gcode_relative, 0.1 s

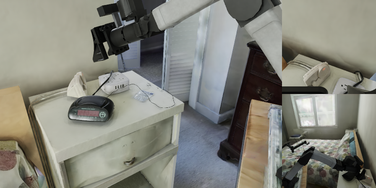R 620 186 345, 85 35 -39, 38 -92 1, 74. Camera -84 498 617, 73 -49 -49, -56 -83 0

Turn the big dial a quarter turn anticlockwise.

G4 P0
